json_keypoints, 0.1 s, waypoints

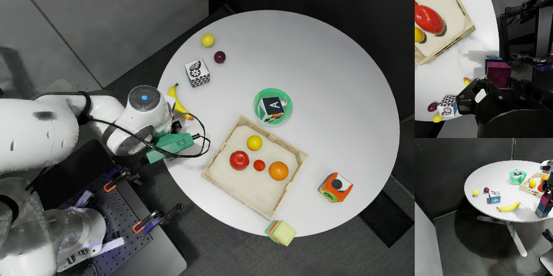R 392 61 144, -2 2 -100, -97 24 2, 45. Camera 340 -255 1063, 18 24 -95, 78 -63 -1
{"arm": {"points": [393.8, 58.3, 264.1, 423.5, 53.2, 143.5, 360.4, 68.7, 144.8]}}

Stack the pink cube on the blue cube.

{"arm": {"points": [393.3, 52.4, 263.0, 405.2, 49.9, 143.0, 381.7, 56.3, 143.0]}}
